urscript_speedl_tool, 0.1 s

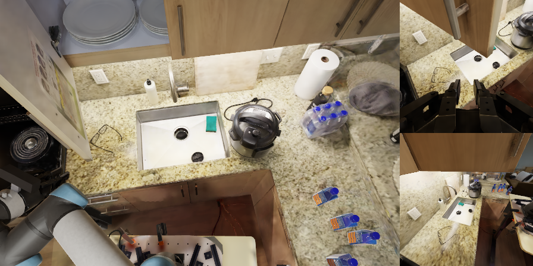R -420 740 234, 23 71 67, 91 10 -41, 22. Camera 1501, 0 89 45, 100 0 0

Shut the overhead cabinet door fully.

speedl(in_tool([0.030, -0.040, 0.031, 0.07, 0.10, -0.02]), a=5)
rq_move(190)
